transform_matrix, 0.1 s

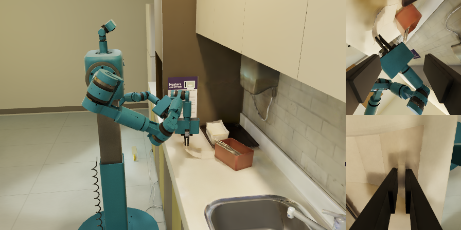R 448 -82 77, 0 -1 -100, -99 15 0, 8. L 408 114 191, 53 -82 -22, 71 28 64, 54. Camera 125 -1769 884, 13 93 -34, 99 -14 0
right matrix: -0.146 -0.989 -0.002 0.448 -0.989 0.146 -0.012 -0.082 0.013 0.000 -1.000 0.077; gripper: 0.008
left matrix: 0.465 0.711 0.528 0.408 0.497 0.284 -0.820 0.114 -0.733 0.644 -0.221 0.191; gripper: 0.054

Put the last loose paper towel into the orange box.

right matrix: -0.088 -0.994 0.060 0.456 -0.996 0.088 -0.011 -0.079 0.005 -0.061 -0.998 0.111; gripper: 0.000
left matrix: 0.465 0.711 0.528 0.408 0.497 0.284 -0.820 0.114 -0.733 0.643 -0.221 0.191
